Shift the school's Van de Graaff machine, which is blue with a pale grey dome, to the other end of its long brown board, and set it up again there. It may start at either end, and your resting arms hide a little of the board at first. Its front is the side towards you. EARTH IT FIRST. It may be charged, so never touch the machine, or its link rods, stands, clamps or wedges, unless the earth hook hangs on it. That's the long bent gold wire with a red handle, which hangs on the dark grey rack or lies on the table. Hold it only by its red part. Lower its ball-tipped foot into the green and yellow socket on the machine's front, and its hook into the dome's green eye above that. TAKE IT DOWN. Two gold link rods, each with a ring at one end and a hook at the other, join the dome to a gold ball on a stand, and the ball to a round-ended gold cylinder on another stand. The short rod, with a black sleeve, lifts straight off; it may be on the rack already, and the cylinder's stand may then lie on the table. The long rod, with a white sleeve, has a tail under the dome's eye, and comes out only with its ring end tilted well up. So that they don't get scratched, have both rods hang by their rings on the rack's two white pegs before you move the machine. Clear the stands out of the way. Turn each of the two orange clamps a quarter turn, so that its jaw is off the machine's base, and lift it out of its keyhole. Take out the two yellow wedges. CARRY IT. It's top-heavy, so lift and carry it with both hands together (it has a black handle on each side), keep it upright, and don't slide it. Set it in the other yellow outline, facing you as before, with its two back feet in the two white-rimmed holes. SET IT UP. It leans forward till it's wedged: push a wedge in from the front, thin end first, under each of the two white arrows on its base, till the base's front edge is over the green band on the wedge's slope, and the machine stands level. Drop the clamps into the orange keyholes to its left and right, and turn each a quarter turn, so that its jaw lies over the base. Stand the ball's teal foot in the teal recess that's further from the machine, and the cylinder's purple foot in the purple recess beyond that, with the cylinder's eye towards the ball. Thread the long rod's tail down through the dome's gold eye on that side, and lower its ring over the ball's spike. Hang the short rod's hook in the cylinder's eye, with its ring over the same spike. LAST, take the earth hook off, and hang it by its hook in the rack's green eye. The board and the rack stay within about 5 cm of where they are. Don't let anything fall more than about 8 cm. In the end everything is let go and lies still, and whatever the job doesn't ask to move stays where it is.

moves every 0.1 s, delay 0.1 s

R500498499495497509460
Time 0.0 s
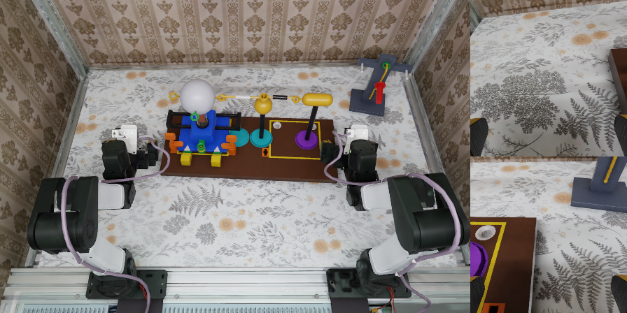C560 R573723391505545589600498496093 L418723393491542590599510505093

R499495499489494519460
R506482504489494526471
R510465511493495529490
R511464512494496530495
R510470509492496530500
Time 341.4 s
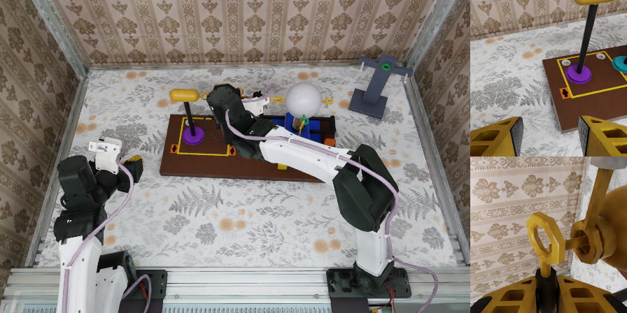C560 R485681405478533592501594466010 L429691363524541588597501474040

R497484499504502504490
R497485499504502504490
R497486498504502504490
R497487498504501503490
R497490499503501502490
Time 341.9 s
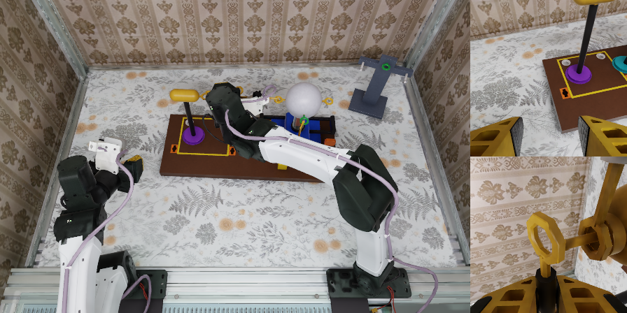C560 R485679405479531593499595468010 L429691363524541588597501474040

R499492500
R500495500
hold
hold
hold
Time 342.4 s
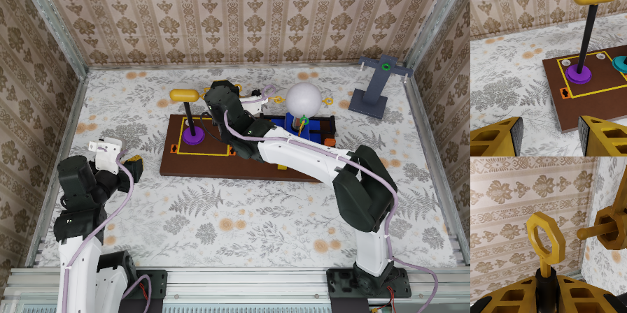C560 R484677405480528594496595470010 L429691363524541588597501474040

R500504499498500499490
R500507500497501499490
R500510500495502498490
R500512500495502498490
R499518500495501496490
R498524501495500495490
R498523501495500494490
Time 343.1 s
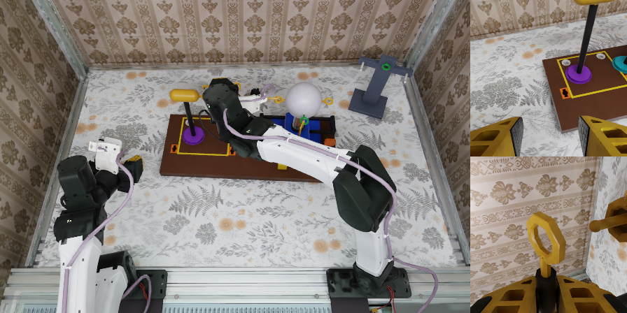C560 R484675405480528594494595470010 L429691363524541588597501474040

R499522500495500495490
R499520500495500495490
R500519500495500495490
R499522500495500495490
R499524500495500494490
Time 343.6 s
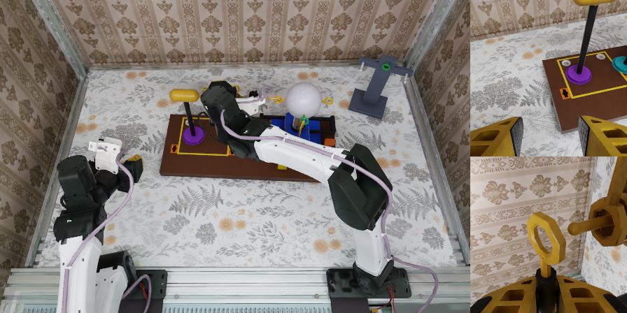C560 R483679406481530594495595469010 L429691363524541588597501474040

R500522500495500494490
R500519500495500495490
R501516499496500495490
R501516499496500496490
R501516499496500496490
R501516499496500496490
R501515499496500496490
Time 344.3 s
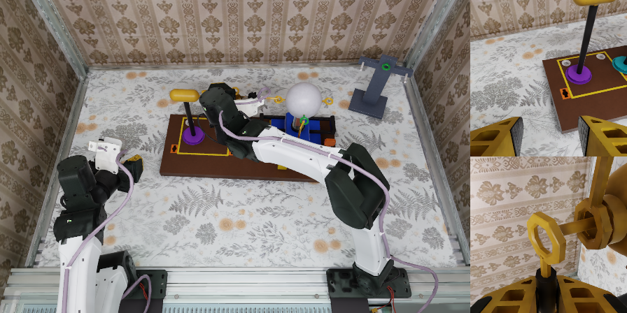C560 R483681406481531593497595468010 L429691363524541588597501474040

R501512499497500497490
R501512499497500496490
R500512499497499496490
R500511499497499496490
R501511499497499497490
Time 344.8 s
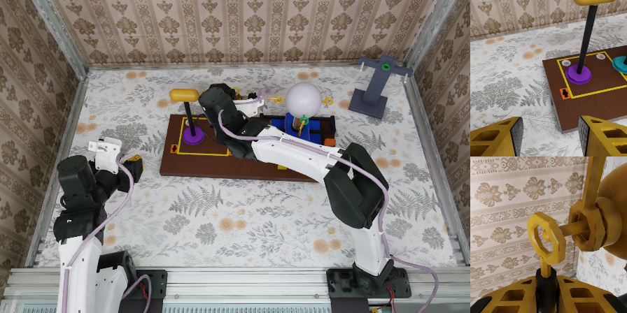C560 R483681406482532593497594467010 L429691363524541588597501474040

R501511499497499497490
R500500500500500500490
R500500500
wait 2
R503490497501499501490
R506480495503499502490
R507477494503499502490
R507474494504498502490
R508471493504498502490
R509469493505498503490
R507471494505498503490
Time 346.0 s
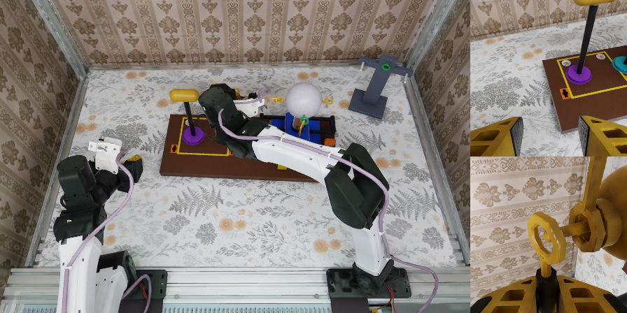C560 R483682406482533593498594466010 L429691363524541588597501474040

R505471496505498504490
R503467498506498506490
R502465499507498507490
R502464499507498507490
R502464499507498507490
R502464499507498507490
R502464499507498507490
R502464499507498508490
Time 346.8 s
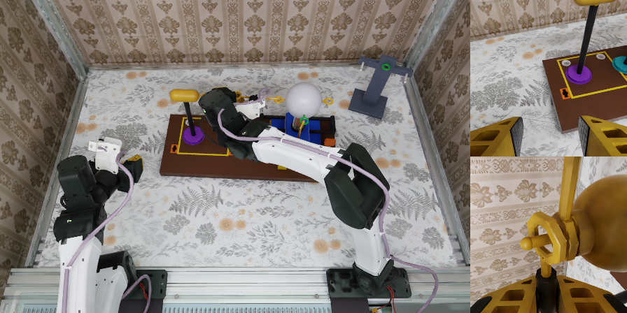C560 R484685405483536592503593464010 L429691363524541588597501474040

R502465499507498508490
R502468499506499507490
R500476500505499506490
R499489501503500504490
R499498502
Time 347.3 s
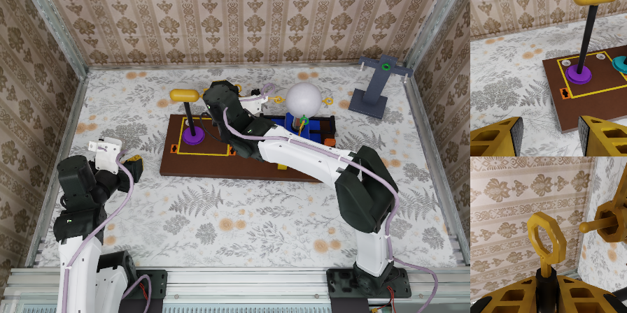C560 R484676404479530593498595469010 L429691363524541588597501474040

R499502502
R500503501
R500504501
R500504501
R500504501
R500504501
R500504501
R500504501
R500504501
R500504501
R500504501
R500504501
R500504501
R500504501
R501504501498502498490
R502505502496503497490
R502505502496503497490
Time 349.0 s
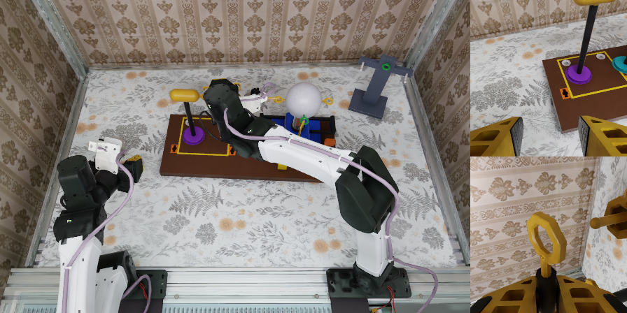C560 R484675404479529593497595470010 L429691363524541588597501474040

R503502501497503497490
R504498501499503498490
R503496501
R503495501
R503495501
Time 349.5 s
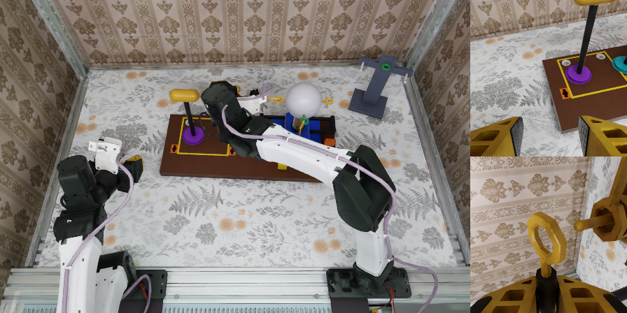C560 R484677405480532593498594467010 L429691363524541588597501474040

R503496501
R502499500
hold
hold
hold
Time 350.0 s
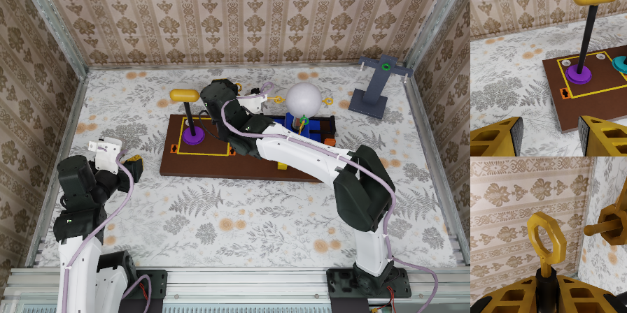C560 R485676405482532593498594467010 L429691363524541588597501474040

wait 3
R499502500
R498505500
R498508501
R498508501
R498509501500499500490
R498510501
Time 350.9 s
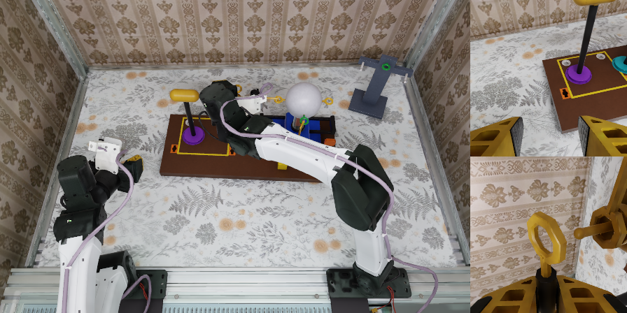C560 R484678405483533593499594466010 L429691363524541588597501474040

R498510500500499500490
R498512500499499500490
R497514500499499499490
R498514500
R497515500
